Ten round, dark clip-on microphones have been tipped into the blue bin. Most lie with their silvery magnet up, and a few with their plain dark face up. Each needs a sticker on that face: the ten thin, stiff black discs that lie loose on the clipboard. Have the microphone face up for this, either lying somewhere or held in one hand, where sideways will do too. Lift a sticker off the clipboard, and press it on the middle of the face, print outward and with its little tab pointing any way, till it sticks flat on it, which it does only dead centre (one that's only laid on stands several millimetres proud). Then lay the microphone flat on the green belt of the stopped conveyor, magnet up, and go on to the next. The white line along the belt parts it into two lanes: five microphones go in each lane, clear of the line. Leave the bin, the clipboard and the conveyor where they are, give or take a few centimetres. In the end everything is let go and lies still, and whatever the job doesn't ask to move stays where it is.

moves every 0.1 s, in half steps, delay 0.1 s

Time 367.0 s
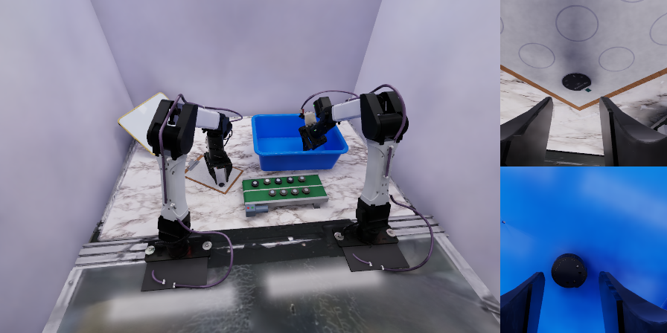C543 R563671465473585546587502549046 L470672414499600498595502532040

R498472507507498502500 L500490500
R497482505 L500490500
R498494501 L498494501
R499504498
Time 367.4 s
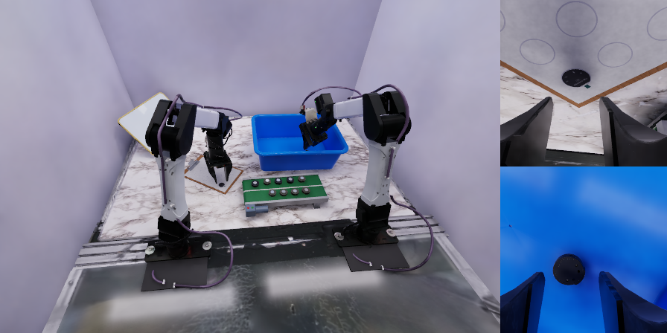C543 R563666467472582549587501549046 L471671414499600500595501533040

R497508497
R500508497
R500508497
R500508497
R502508499
R502506499
R502506499
R502506499
R500516497 L499512498497500500500
R497524497 L499522498
R496532495 L499530498
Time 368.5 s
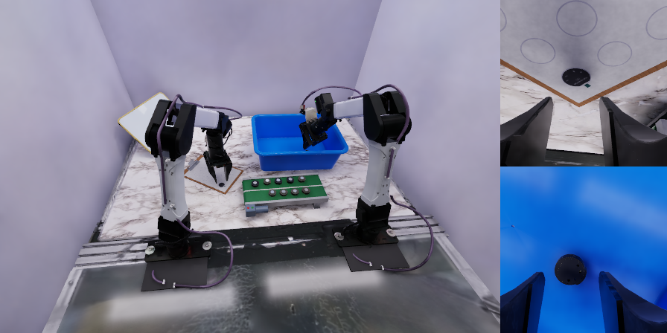C543 R563666467471582549587501549046 L470671414499600500595501533040

R496540495497500500500 L498536501
R497544493 L501536504
R497546493 L501532507
R497544493 L501530507
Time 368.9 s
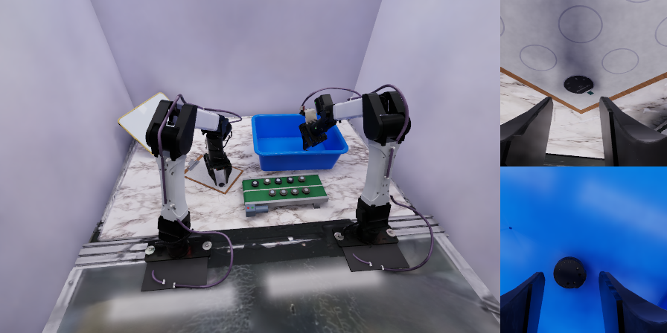C543 R563669467471582549587501549046 L470674414499600499594501533040

R497542493 L499526506
R496540495 L501526504
R496540495 L500528503
R496536495 L500524503
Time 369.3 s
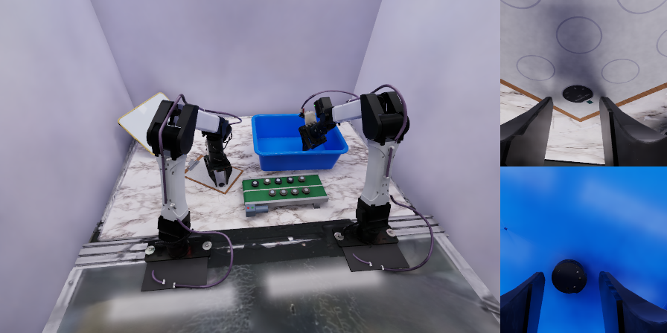C543 R563671467471582549587501549046 L470676414499600500594501533040

R497530493 L500522503
R497526493 L500518503
R497524493 L500516503
R498526491 L500516503
